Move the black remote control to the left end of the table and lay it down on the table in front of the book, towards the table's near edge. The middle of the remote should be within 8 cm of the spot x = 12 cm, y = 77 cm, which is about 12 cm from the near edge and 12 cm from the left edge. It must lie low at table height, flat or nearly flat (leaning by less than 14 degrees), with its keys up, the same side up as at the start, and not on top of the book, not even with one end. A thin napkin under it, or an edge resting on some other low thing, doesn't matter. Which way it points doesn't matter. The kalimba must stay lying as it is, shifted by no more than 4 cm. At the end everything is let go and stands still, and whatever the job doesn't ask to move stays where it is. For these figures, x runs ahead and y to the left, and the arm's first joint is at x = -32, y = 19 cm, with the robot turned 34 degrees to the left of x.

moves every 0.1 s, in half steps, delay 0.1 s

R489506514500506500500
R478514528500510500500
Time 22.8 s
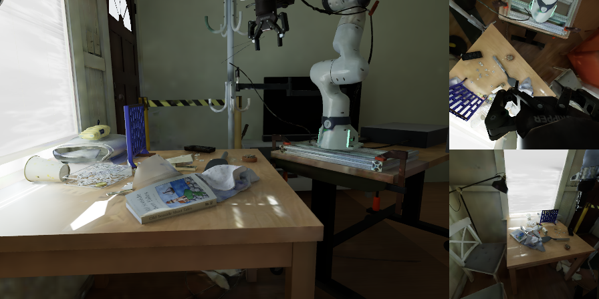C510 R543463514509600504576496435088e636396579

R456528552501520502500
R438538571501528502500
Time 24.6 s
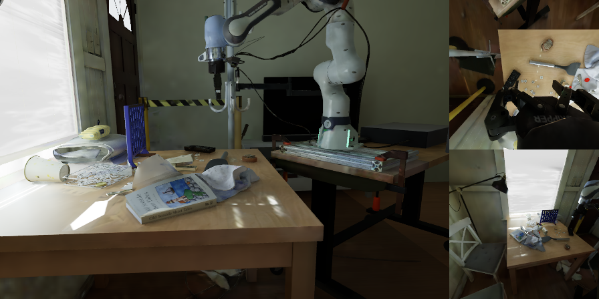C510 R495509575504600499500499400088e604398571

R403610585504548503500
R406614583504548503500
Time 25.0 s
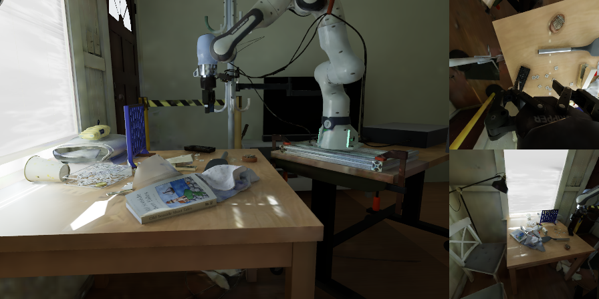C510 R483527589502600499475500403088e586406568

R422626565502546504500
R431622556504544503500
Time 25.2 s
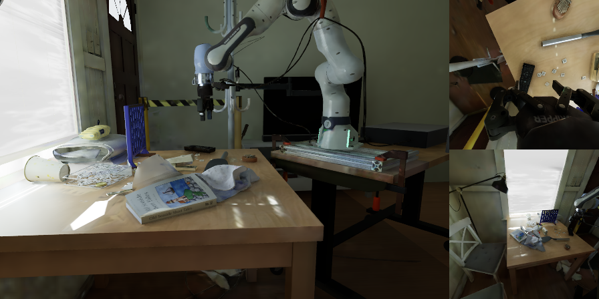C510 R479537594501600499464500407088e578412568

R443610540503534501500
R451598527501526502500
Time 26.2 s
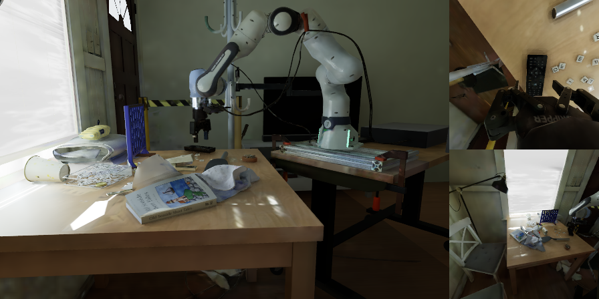C510 R473559600502600501450502413088e564425567

R484500499
R484500499
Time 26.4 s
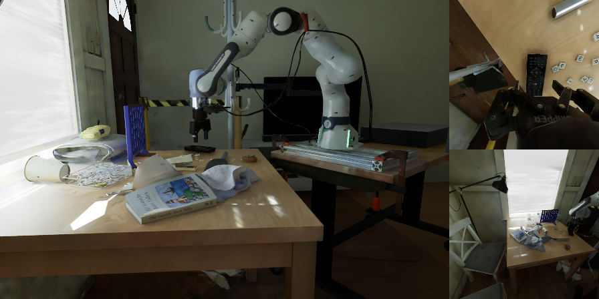C510 R473559600501600501450501413088e563425567

R487500500
R491502500
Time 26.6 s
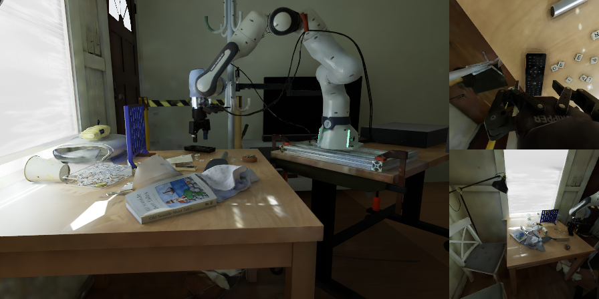C510 R472559600501600500450500414088e563425568

R496502500
hold
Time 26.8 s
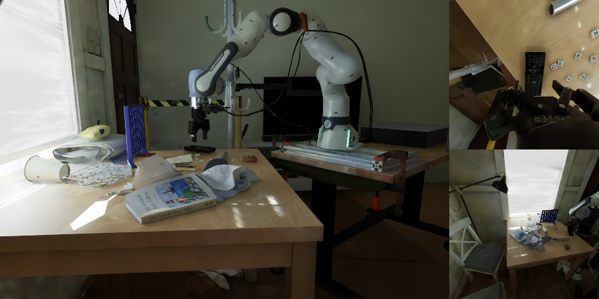C510 R471559600500600500449500414088e563426568

hold
hold
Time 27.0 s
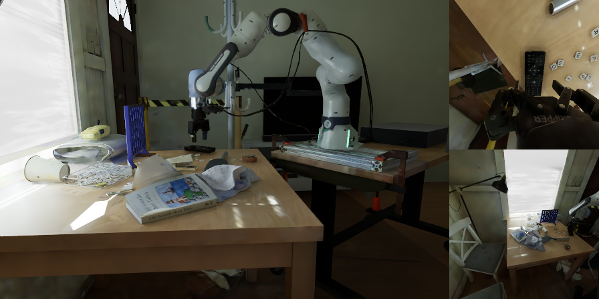C510 R471559600500600500449500414088e563426568

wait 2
R498508501
R495516503
R495530503
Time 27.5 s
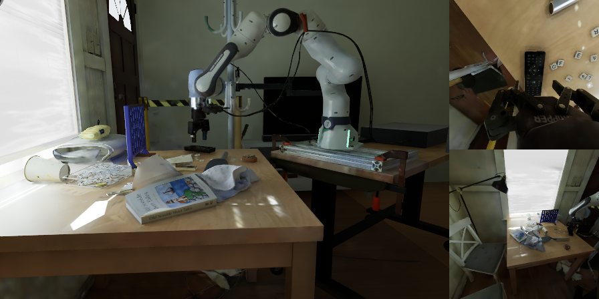C510 R471559600500600500449500414088e563426568

R493540503
R495544504
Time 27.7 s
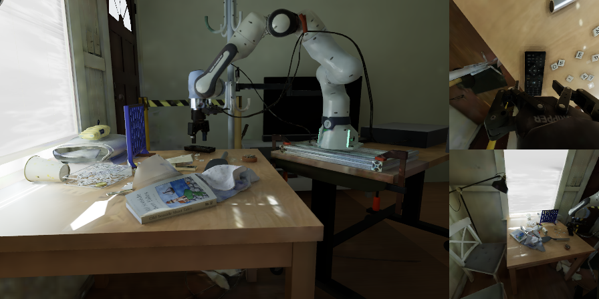C510 R471562600500600500449500414088e562428568

R495542504
R497534504
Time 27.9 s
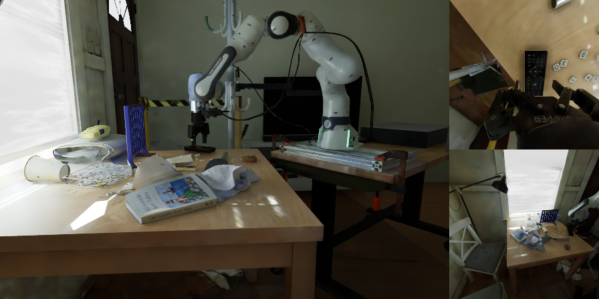C510 R471565600500600500448500415088e560429568

R496524502
R496512502
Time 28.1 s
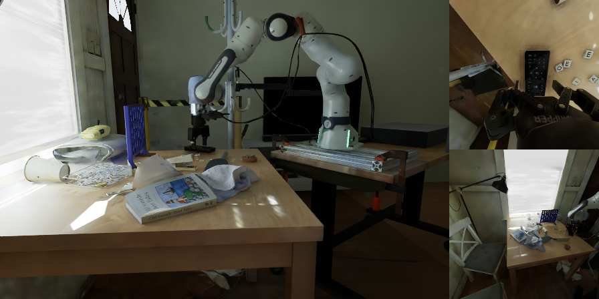C510 R471567600501600500448500415088e559431568

R496504502
hold
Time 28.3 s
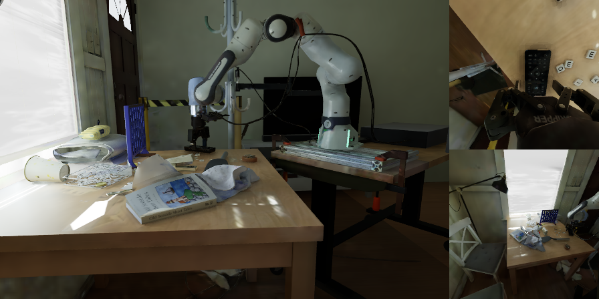C510 R471568600501600500448501415088e559431568

hold
hold
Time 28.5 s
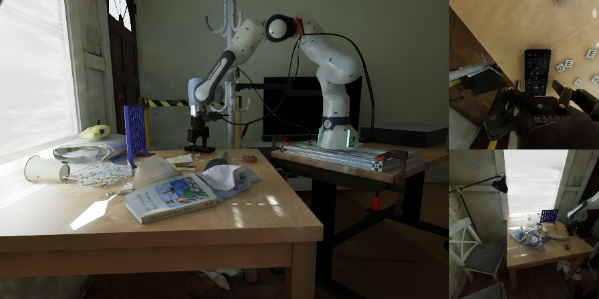C510 R470568601500600500448500415088e559432568

hold
hold
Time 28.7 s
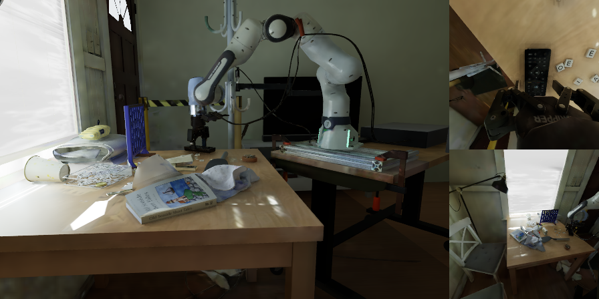C510 R470568601500600500448500414088e559432568

hold
hold
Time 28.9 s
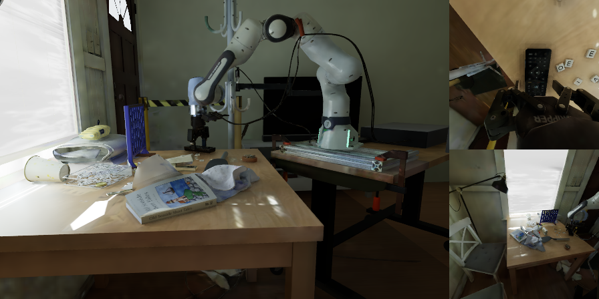C510 R470568601500600500449500414088e559432568

hold
hold
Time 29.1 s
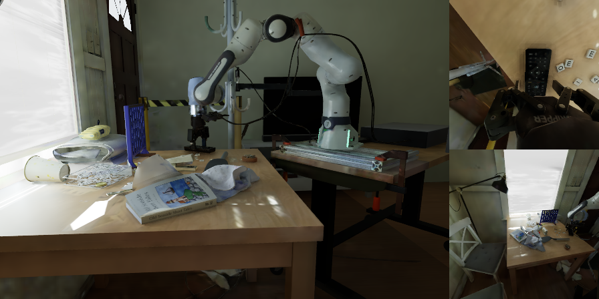C510 R470568601500600500449500414088e559432568

R502500499500500500460
R502500499500500500460
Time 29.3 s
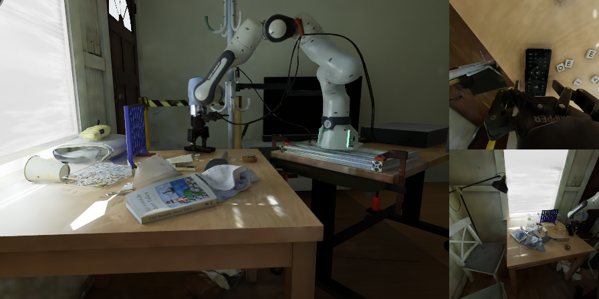C510 R470568601500600500449500414086e559432568

R502500499500500500460
R500500500500500500460
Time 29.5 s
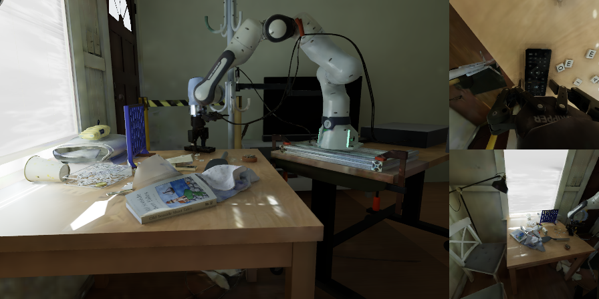C510 R470568601500600500449500414070e559432568

R500500500500500500460
R502500499500500500460
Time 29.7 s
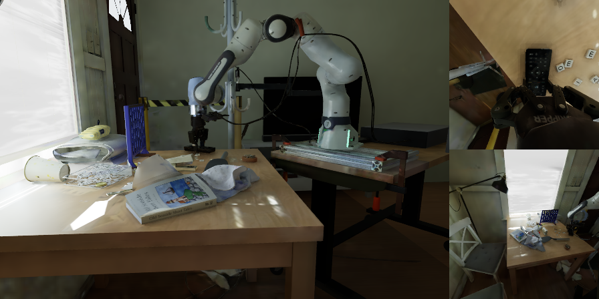C510 R470568601500600500449500414055e559432568

R502500499500500500460
R502500499500500500460
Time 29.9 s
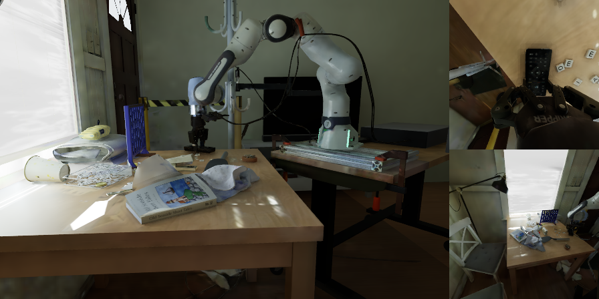C510 R470568601500600500449500414055e559432568

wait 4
R501466497
R503434496
R507392481
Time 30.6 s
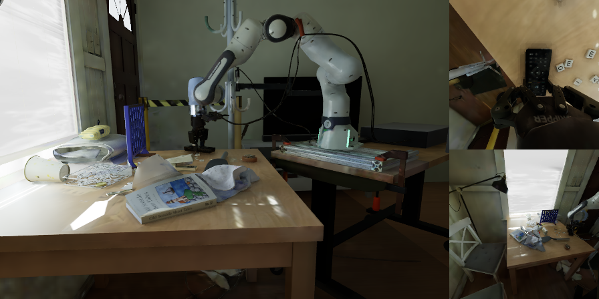C510 R470567601500600500449500414055e559431568

R515358466
R521376470
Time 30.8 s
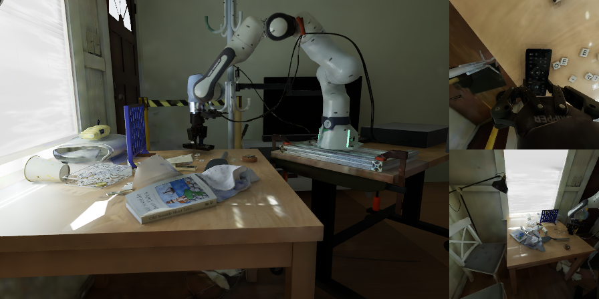C510 R468560599498600499450498413055e562428568

R529412478
R533452491504504494490
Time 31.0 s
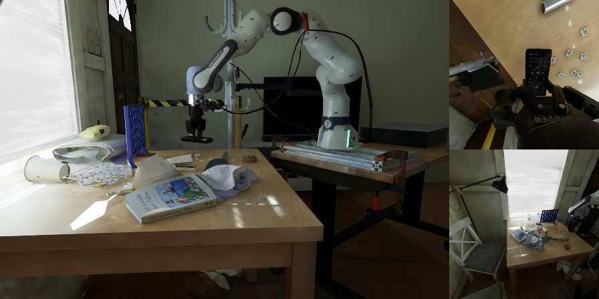C510 R467552596497600498451497413055e565424567

R533480504504506494490
R528490509506506493490
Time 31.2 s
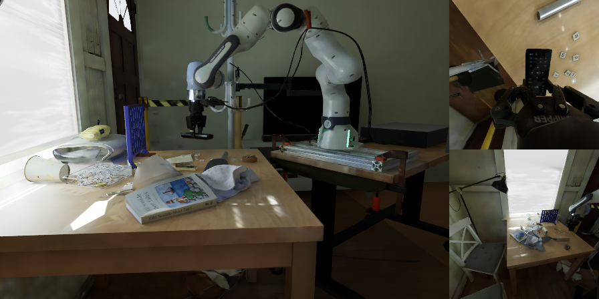C510 R469551595498600498451497413055e566422567

R523490507506504495490
R517486503505504496490
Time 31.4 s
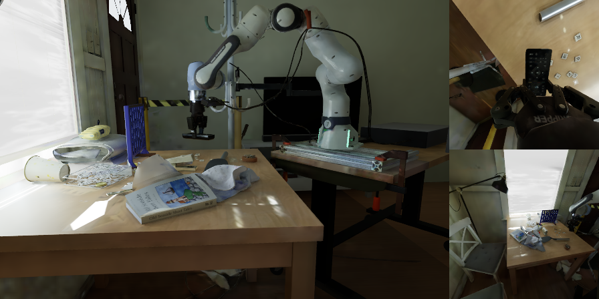C510 R470551596500600499450499414055e566422567

R510484498
R505486497
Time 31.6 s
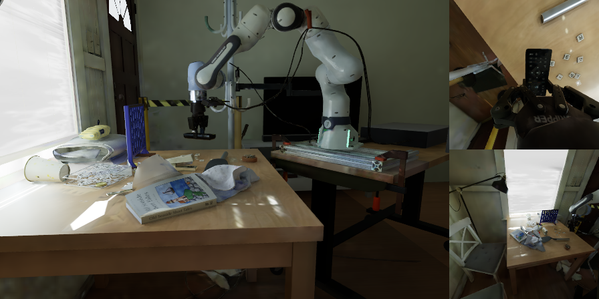C510 R471551596500600500449500414055e567421566

R502492499
hold
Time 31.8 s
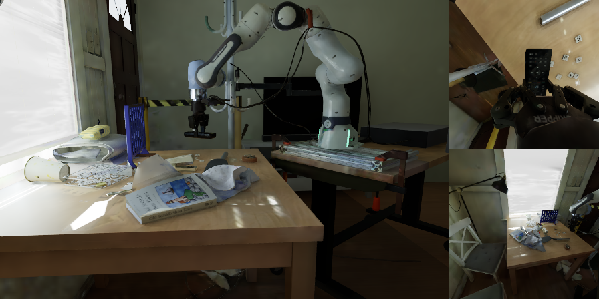C510 R472549596501600500448500414055e568421566

hold
R498504501
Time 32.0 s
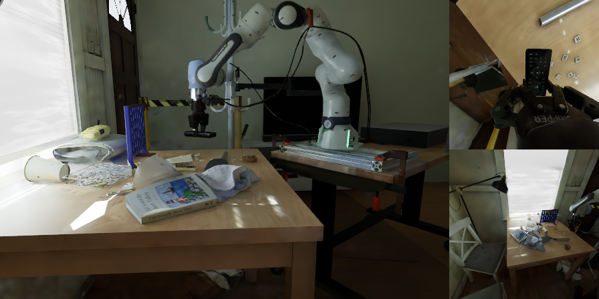C510 R472549596501600500448500414055e568420566

R496504502
R496504502
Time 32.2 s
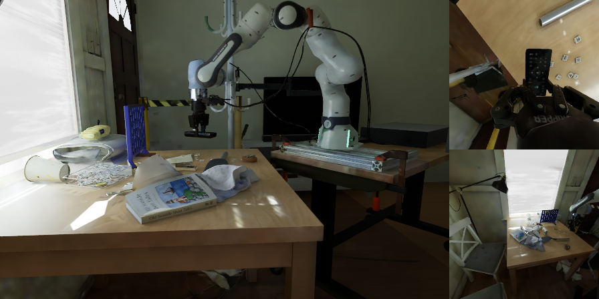C510 R472549596501600500448500414055e568420566

R496504502
R496504502
R496504502
R496504502
R496504502
R500492487
R504482471
R514468440
R526456413
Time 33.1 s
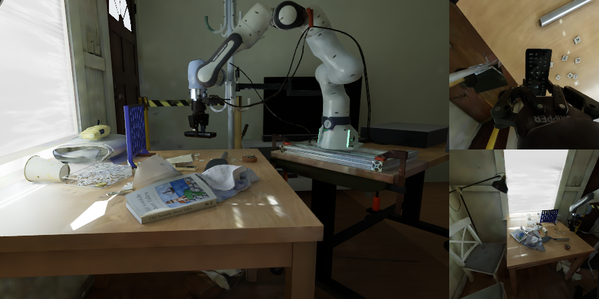C510 R472548594501600501449501414055e569420565

R541450379
R554446360
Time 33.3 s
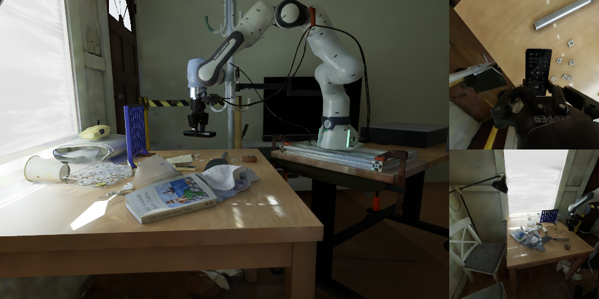C510 R472546587501600501449501414055e571418563

R563450351
R568456352
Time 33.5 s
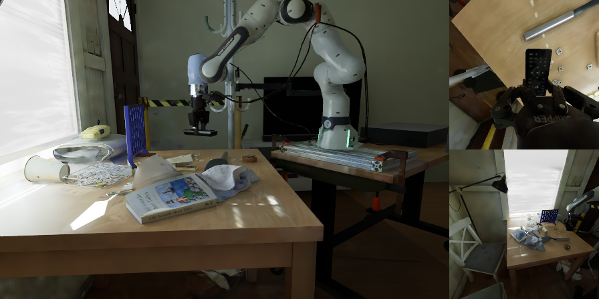C510 R475543575501600501449501414055e575415560

R568462353
R567468356
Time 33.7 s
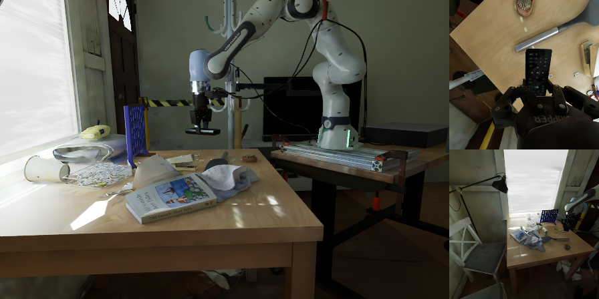C510 R479541563501600501450501414055e579412557

R564472358
R561474357
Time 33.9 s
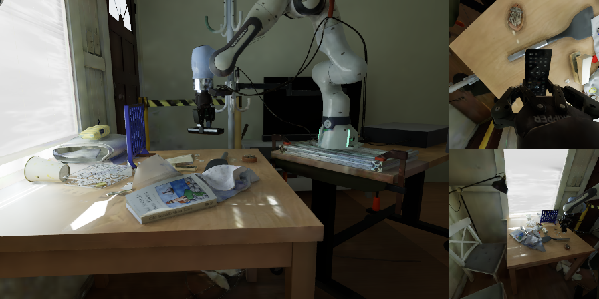C510 R483539552502600501449502414055e583410555

R559478353
R557478352
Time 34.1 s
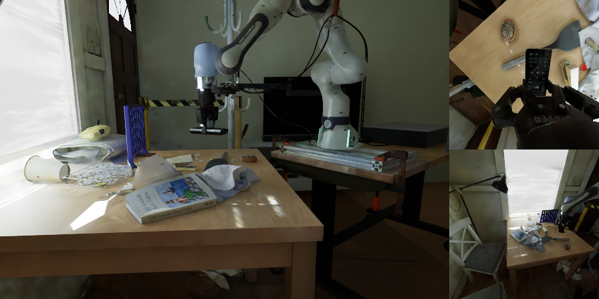C510 R487538541502600501449502414055e585408553

R557482352
R555482353
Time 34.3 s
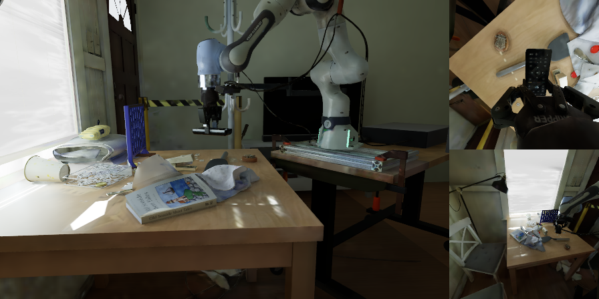C510 R491537530502600501449502414055e588408551

R554484356
R552486356
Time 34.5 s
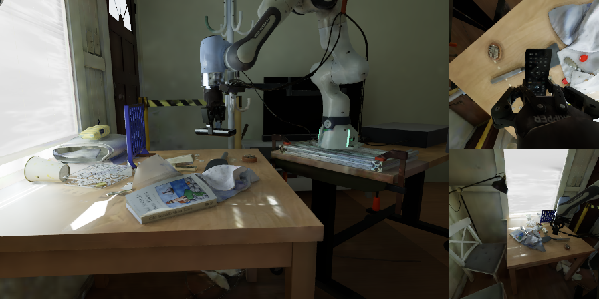C510 R495537518501600501449501414055e590407548

R551488355
R548488352
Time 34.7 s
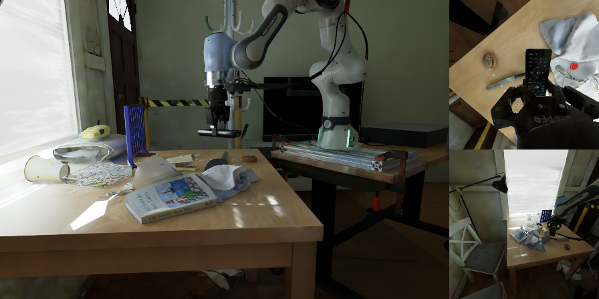C510 R499536508501600501449501414055e591407546

R543490350
R540492349
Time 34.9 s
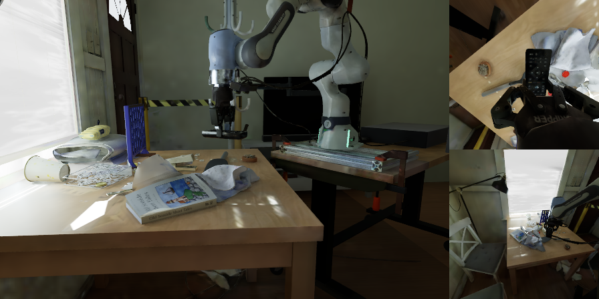C510 R504536496500600500449500414055e593407543

R535500349
R535506349
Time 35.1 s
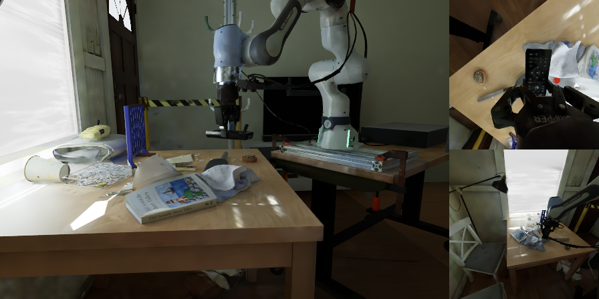C510 R508535485500600499449499414055e594408541

R532512346
R531516344
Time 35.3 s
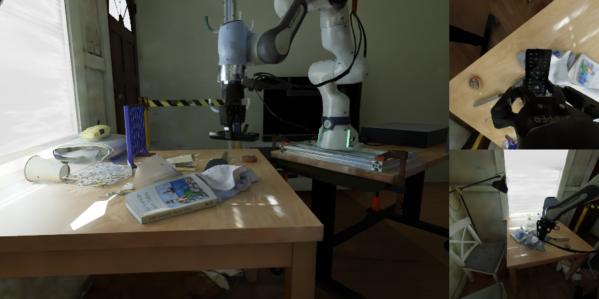C510 R510535477500600499449499414055e594409538

R531520344
R532522342
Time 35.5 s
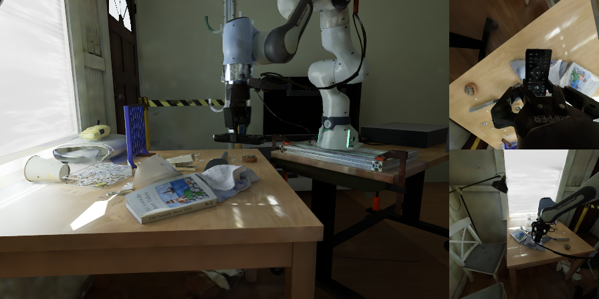C510 R515536464500600499449499414055e594412532

R532528342
R531534340
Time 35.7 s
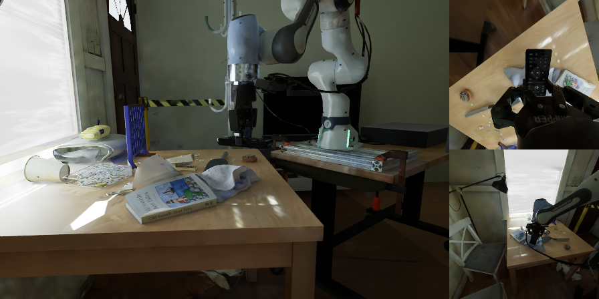C510 R518537453500600499449499414055e594416527

R530548342
R529558345
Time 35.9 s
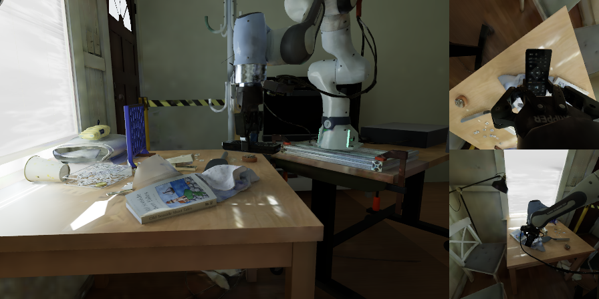C510 R521539445500600499449500414055e593419523

R523576361
R519590374
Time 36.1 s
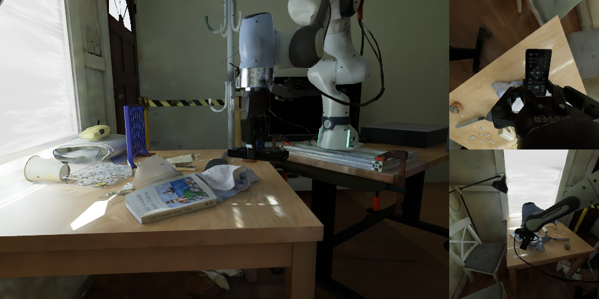C510 R525543432500600500449500414055e593426516

R512600402
R505602425
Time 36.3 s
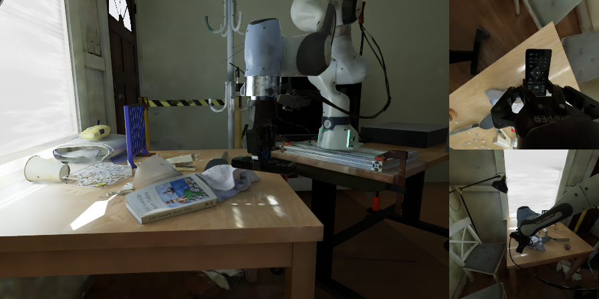C510 R527550425500600500449500414055e592432511

R500592447
R496580458
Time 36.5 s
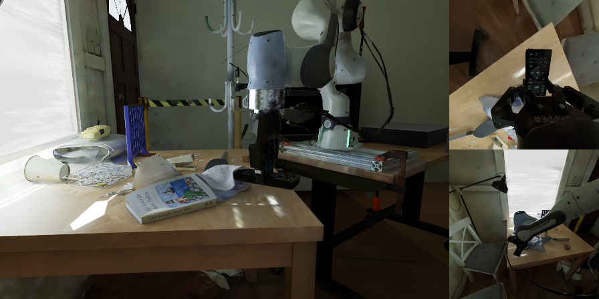C510 R527558423500600502449502414055e591438508

R495562465
R496548469
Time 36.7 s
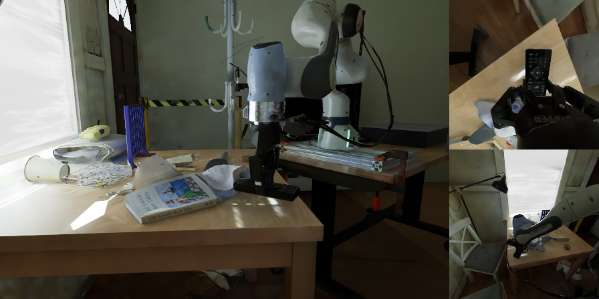C510 R527563422500600503450502414055e590442506

R497534470493502499490
R499526474493502499490
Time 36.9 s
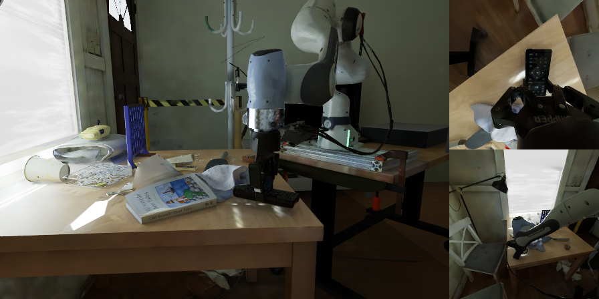C510 R527566421500600503450502414055e589444505

R500518476493502499490
R502512477495502498490
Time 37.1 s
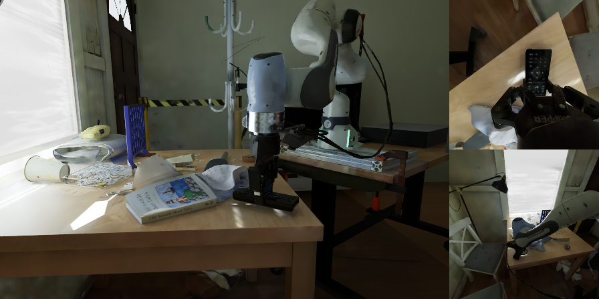C510 R526567421499600503450502414055e589445505

R502508477495502498490
R502506477495502498490
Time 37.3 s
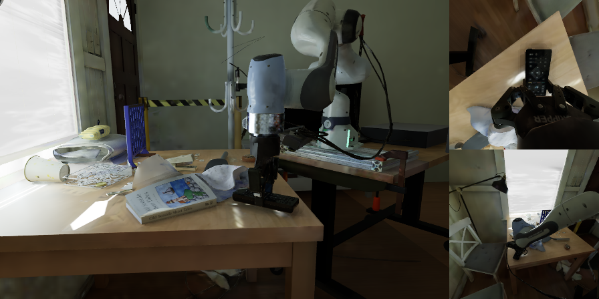C510 R526567421499600502450502414055e589445505

R503506479495502498490
R503506479495502498490
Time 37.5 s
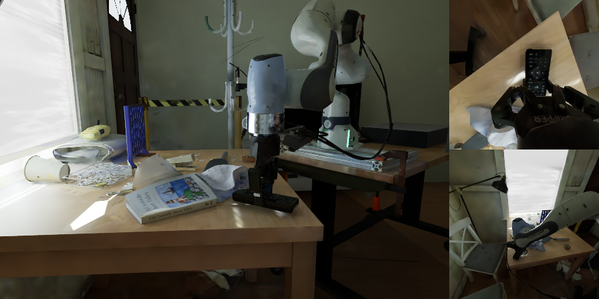C510 R526567421499600502450501414055e589446505

R502506481495502498490
R500506487
